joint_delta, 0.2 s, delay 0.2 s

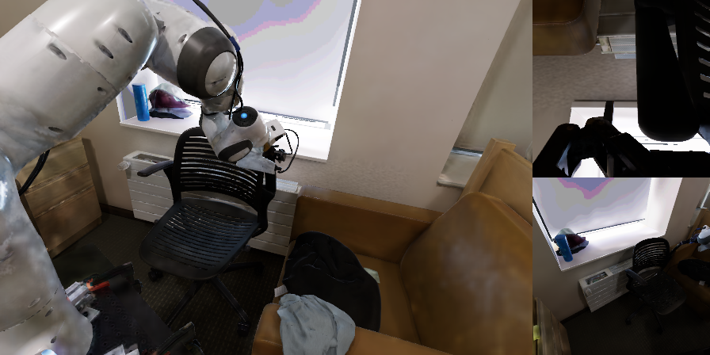R joints -9 51 26 -102 22 199 -44, 794 133 87, 71 20 -67, -29 96 -2, 75. Camera 20 -416 523, 71 52 -48, 62 -78 8

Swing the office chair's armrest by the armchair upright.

R411698612571296654510499
